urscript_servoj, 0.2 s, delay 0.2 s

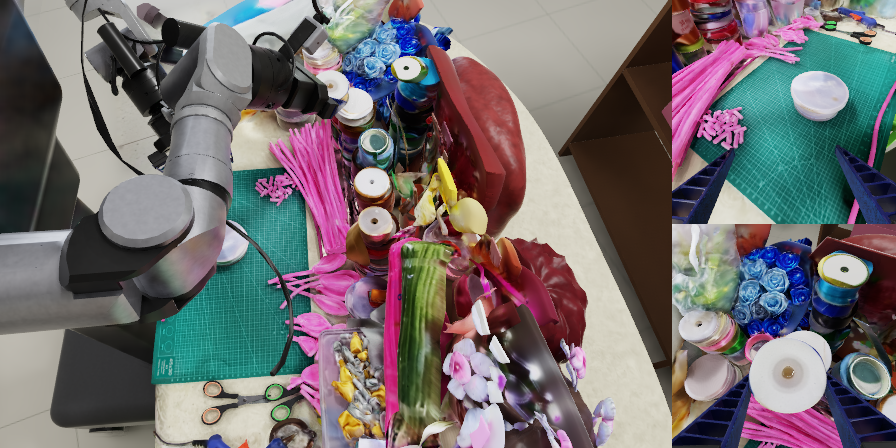R joints -95 -17 77 -88 -41 58 -23, 455 206 243, 59 49 -64, 64 -77 1, 68. L joints 20 74 -40 -121 18 -11 81, 200 161 80, 50 -71 -49, -82 -57 1, 102. Camera 435 -368 886, 2 44 -90, 100 -7 -2
servoj([-1.6530, -0.3047, 1.3419, -1.5307, -0.7086, 1.0195, -0.4021]) # right
rq_move(88) # right
servoj([0.3448, 1.2944, -0.7020, -2.1162, 0.3177, -0.1940, 1.4215]) # left
rq_move(4) # left

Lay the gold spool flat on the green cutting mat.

servoj([-1.5752, -0.4361, 1.3791, -1.7962, -0.6015, 1.0806, -0.3000]) # right
rq_move(190) # right
rq_move(0) # left
